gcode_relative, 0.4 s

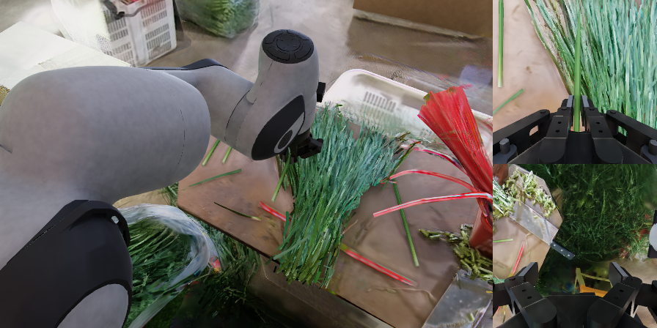R 332 -297 310, 2 -1 -100, -100 -2 -2, 85. L 718 -8 113, 25 -6 -97, -20 -98 1, 9. Camera 153 3 764, 63 9 -77, 13 -99 0

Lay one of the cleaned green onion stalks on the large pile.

T2 G91 G1 X-14.2 Y-54.7 Z0.1 A0.4 B1.6 C2.4 S9.0
